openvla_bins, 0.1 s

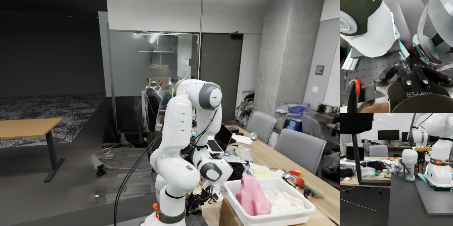R 89 525 993, -61 78 14, -11 -26 96, 25. Camera 1029, 0 -96 -28

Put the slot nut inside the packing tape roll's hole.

128 129 128 128 128 128 75
